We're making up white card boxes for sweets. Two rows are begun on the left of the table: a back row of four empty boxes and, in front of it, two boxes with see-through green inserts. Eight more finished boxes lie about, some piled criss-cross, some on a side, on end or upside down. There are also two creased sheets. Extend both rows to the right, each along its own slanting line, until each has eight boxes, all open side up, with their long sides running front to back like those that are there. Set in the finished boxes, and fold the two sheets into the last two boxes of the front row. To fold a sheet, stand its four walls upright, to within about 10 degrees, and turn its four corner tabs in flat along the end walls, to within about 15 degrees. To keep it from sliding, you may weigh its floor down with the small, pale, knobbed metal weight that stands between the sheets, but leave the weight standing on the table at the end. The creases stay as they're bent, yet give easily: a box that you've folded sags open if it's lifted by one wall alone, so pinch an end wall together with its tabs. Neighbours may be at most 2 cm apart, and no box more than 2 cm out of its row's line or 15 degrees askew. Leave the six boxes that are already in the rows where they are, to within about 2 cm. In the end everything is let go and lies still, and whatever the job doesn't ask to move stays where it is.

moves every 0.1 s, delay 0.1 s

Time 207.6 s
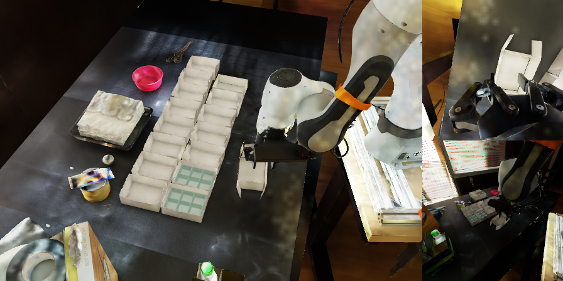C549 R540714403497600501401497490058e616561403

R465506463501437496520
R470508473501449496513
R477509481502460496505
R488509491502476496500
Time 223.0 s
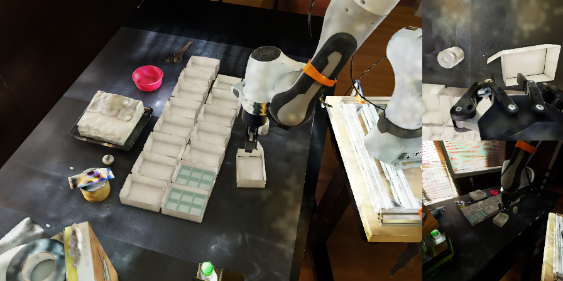C549 R533714427498600500477500403056e609562415

R517503506500544498523
R512502504499537499515
R506500501499523500505
R501499500499513500500
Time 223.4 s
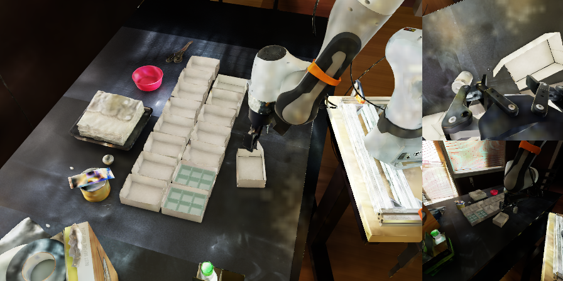C549 R539715429500600501441500419084e610561414

R499498500500507500500
R497498499500505501500
R497498498500503501500
R498498498
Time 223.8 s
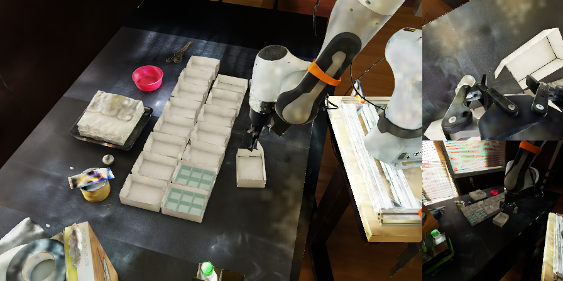C549 R539715429500600500435500424084e611561414

R498498499
R498499500
hold
hold
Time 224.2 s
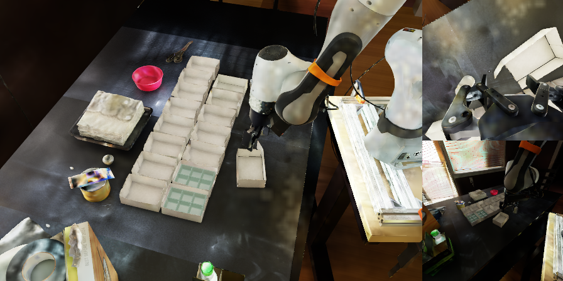C549 R539715429500600500434500425084e611561414

hold
R498501501500496500500
R497502502500493500500
R496503503500490500500
R495504504500490500500
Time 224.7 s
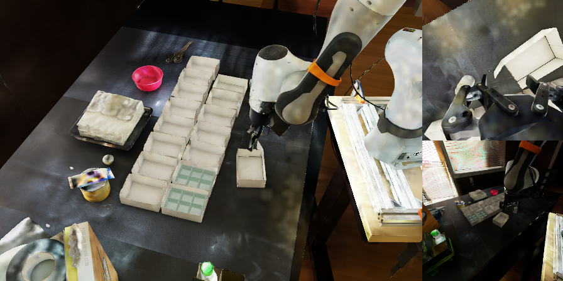C549 R539715429500600500436500423084e611561414

R495511504500492500500
R495517504500494500500
R495530504501496500500
R495540505502497499500
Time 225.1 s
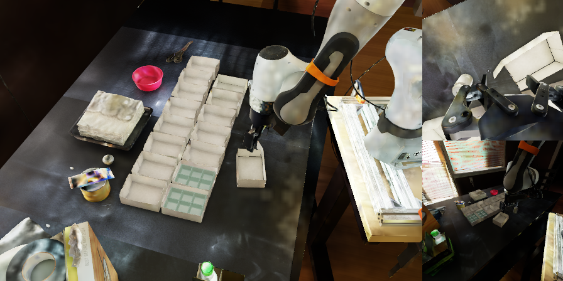C549 R539716428499600499440498420084e609562414

R495542505502497499500
R495540505502497498500
R495530505502497498500
R494521504501498499500
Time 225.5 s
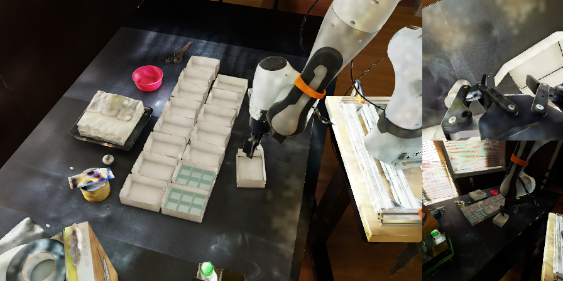C549 R539725429499600499441499420084e602566411

R493512502501501499492
R492507500500505499492
R491503500500511499480
R491502499500516499485
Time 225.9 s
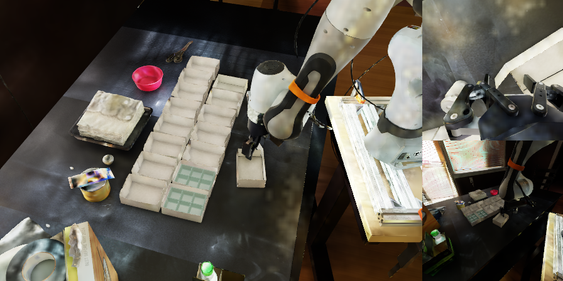C549 R538727429499600500438499421074e599568410

R493502498500502498471
R496502495500485498481
R498503494500470497466
R500502495500460497473
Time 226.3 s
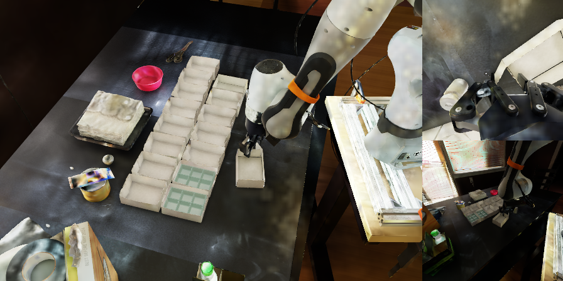C549 R536726429497600501438499422048e600568410

R500502494500454497472
R500502495499451497482
R499501495499460498481
R498501495499470498489
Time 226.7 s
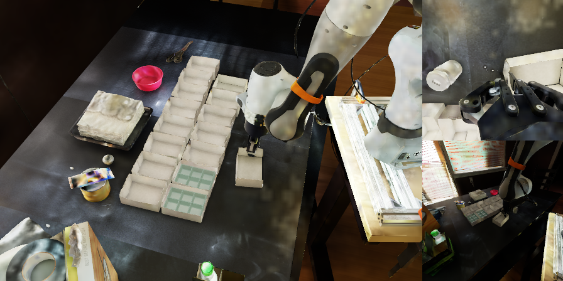C549 R536726428499600501476501403015e600568411

R497501494499482499486
R497502494499489499495
R498502495499493499500
R498503498499495498500
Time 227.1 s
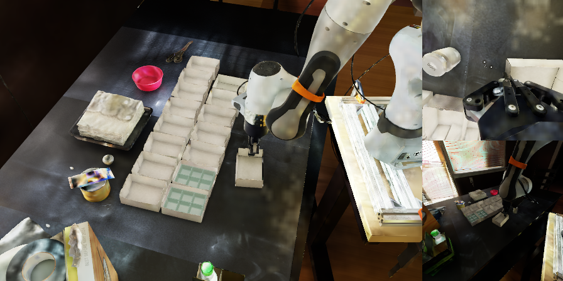C549 R535725427499600501492500400002e600567413

R499503499500496498500
R499503500500497498500
R500503500500497498498
R500503500
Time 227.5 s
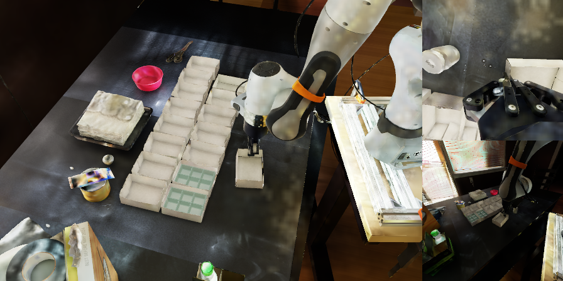C549 R535725426498600501495501400002e600567413

R500503500
R501503499
R501503499
R501503499
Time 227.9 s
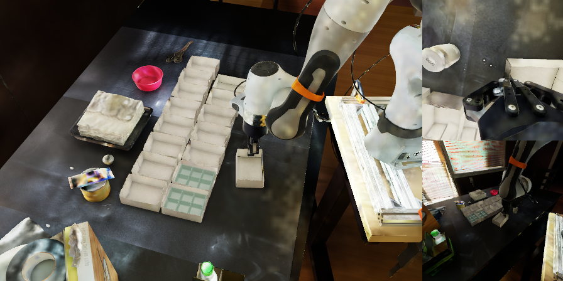C549 R534725426499600500496500400002e599567414

R501503499
R501503500
R501503500
R501503500
R501503500
R501495500
R501487500
R501466500
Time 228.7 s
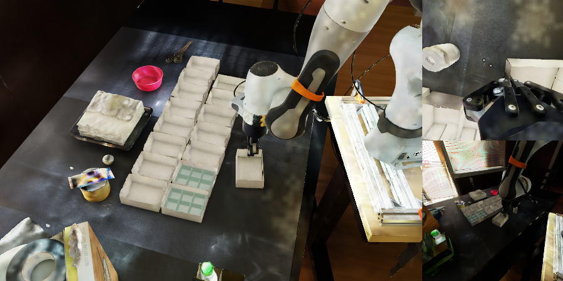C549 R534725426500600500497500400002e600567414

R501446500
R502432507498507502498
R505426512497513503498
R512441531496523503498
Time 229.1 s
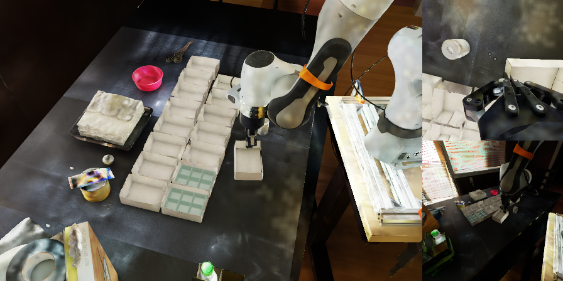C549 R532715429502600504497504400002e606563416

R517458546495530502498
R520477563495539502498
R520488574496545502498
R518494582497548502498
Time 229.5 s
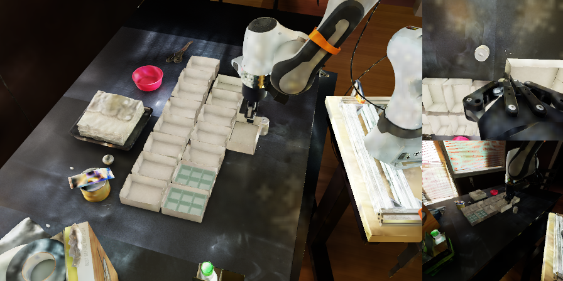C549 R534703446501600503467503406002e616557426

R516496584498550502499
R512496584498551502498
R507497586499551502498
R504497588500551502498
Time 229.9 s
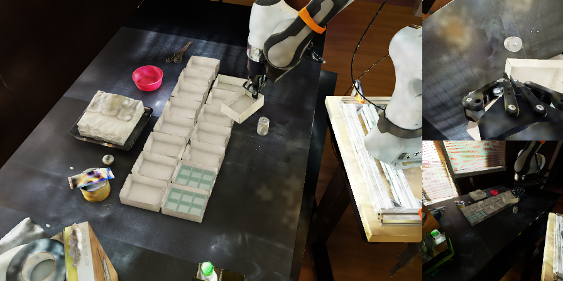C549 R540702473501600501427501432002e615558431

R503499591500551501499e464517508
R503500593501551500498e459521511
R502500594500552500498
R500500585500548501498
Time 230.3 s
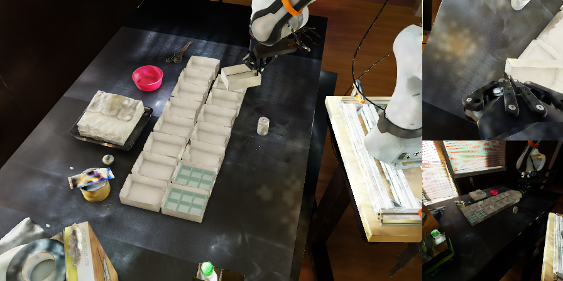C549 R544701501500600500403501476002e606562434

R498501577500544501498
R495507558501534500498
R493513544501526500498
R491530525501517501498
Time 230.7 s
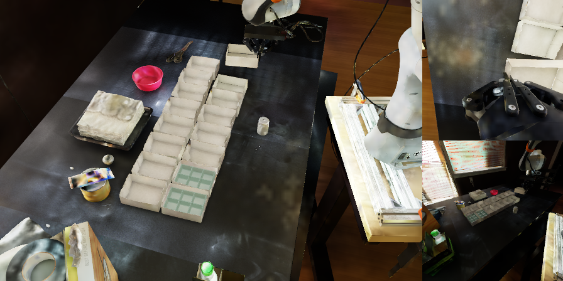C549 R547702524501600500401501516002e596569440

R490544513500510501498
R491550505501506501498
R490549505502504502498
R486537501503502503498
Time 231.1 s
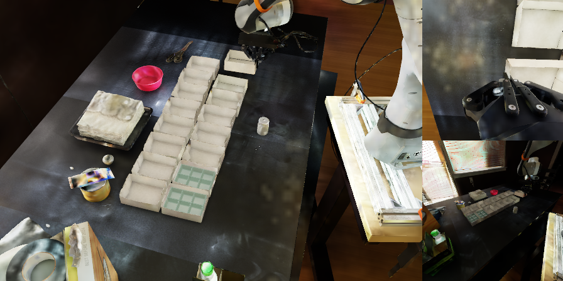C549 R546715526503600498404503526002e587577443

R482525497503502503498
R480512497503501504498
R480504497503501504498
R485498500503502504498
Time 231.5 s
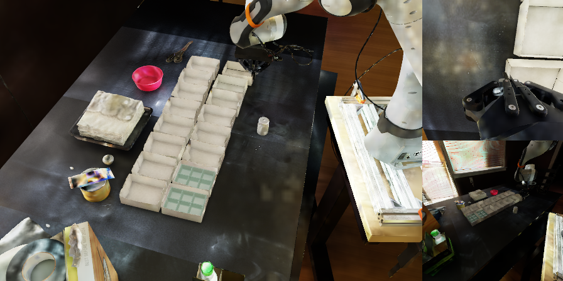C549 R543725524504600498404504526002e582584445

R490497501503502504498
R493497502503503503498
R493497503503503503498
R494497503503503503498
R494497503503503503498
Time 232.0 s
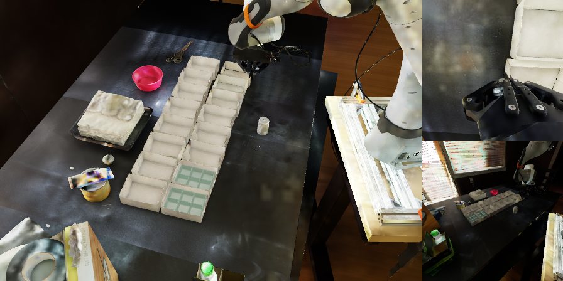C549 R542725523503600498403503526002e581584444

R495497502503502503498
R497497501502501502498
R499497500
R502497499
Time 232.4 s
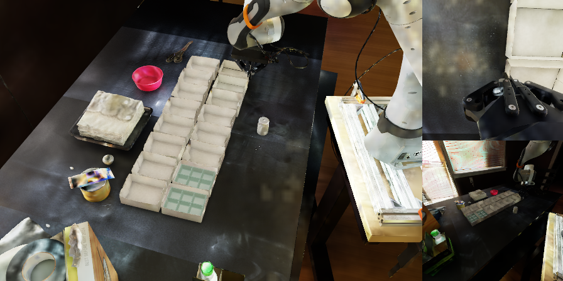C549 R540725524500600500404500527002e581584444

R503497499
R503497499
R502497499
R501497499
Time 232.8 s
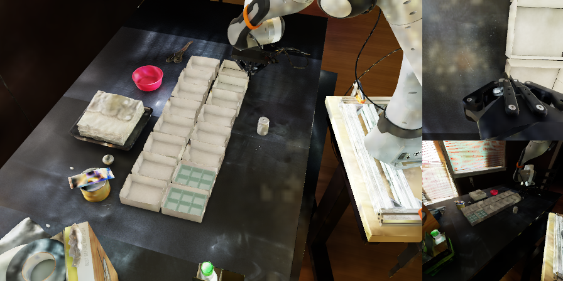C549 R540725524500600501404500528002e581584444

R501497499
R501497499
R501497499
R500498499
hold
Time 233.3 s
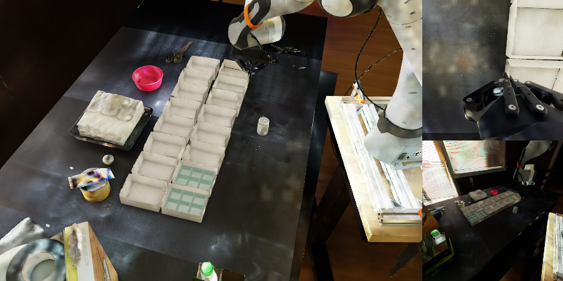C549 R540725524500600501404500528002e582584444

hold
hold
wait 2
R501500500500500499528
R501500500500500499528
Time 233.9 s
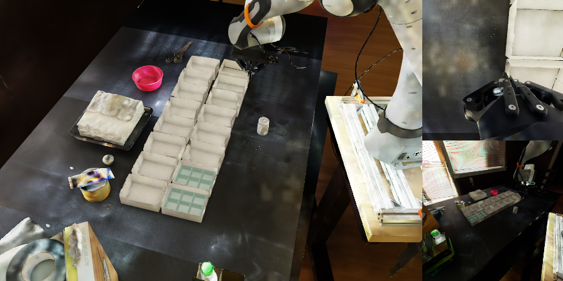C549 R540724524500600501404499528004e582583444

R501499500500500499525
R501498500500500499516
R501482500500500499518
R501466500500500499510
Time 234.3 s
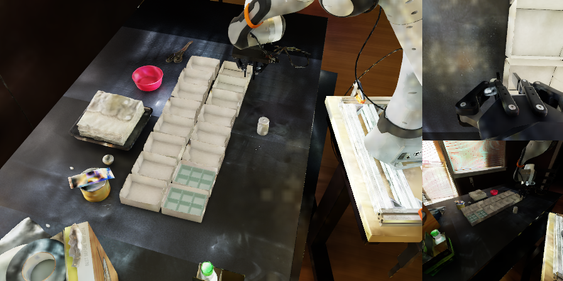C549 R540724524500600501404499528032e582583443

R503441498499500500528
R504422494497501500520
R507412491496501501539
R508409489496502502530
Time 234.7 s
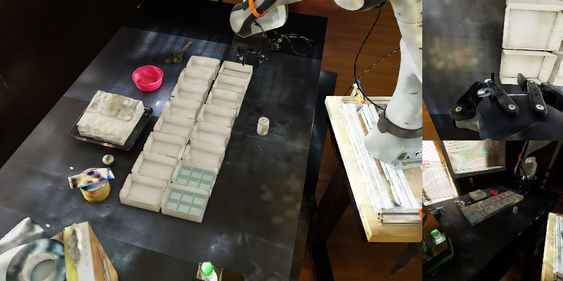C549 R540709527501600504404500527056e588576439

R508427489496501502527
R507446488497501501519
R505470490497501500510
R503486492
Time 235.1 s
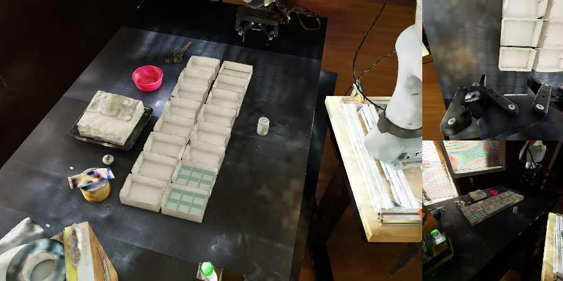C549 R542687525499600502404499527088e601565437

R501495495
R501498498
R500498499
R500497501
